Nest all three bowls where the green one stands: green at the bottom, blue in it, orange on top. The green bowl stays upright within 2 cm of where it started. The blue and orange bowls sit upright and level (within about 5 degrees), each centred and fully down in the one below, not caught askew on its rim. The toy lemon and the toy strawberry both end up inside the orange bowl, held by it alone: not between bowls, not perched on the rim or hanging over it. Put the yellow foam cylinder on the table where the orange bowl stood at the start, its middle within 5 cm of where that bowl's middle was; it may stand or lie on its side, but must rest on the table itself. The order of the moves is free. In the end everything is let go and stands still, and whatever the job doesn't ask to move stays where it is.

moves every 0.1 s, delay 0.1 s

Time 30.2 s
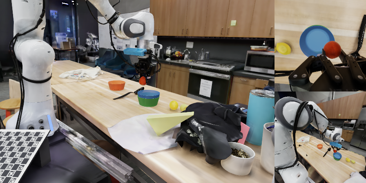C516 R510562510500600499435501576041e416442462

R475507562499519500490e504505519
R472507563499520499490e503505520
R468507564500521499490e502505520
R464507564500521499490e501505521
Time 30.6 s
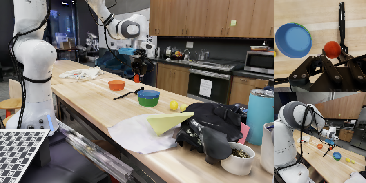C516 R501563529501600499451501587041e416443467

R461507564500522500490e500506521
R459508563500522500490e500506521
R457508560500522500490e500506521
R456509556500521500490e499506520
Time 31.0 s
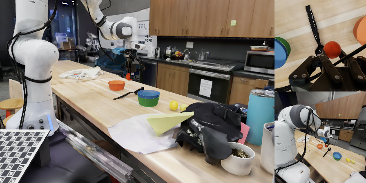C516 R489564548501600499471501596041e415444472

R455508552500520500490e498506519
R456508548501519500490e497506518
R457507543501518500490e497505516
R461507538501516500490e497505515
